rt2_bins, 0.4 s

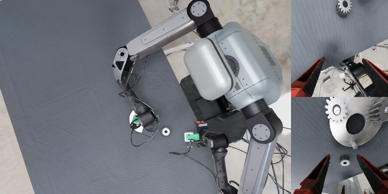R 334 38 71, -8 8 -99, -71 -70 0, 62. L 146 148 75, 7 -35 -93, -34 -89 31, 90. Camera 449 189 1406, -11 -22 -97, -91 42 1

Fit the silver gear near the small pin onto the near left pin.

0 115 137 128 132 132 124 79 128 128 128 128 128 128 2
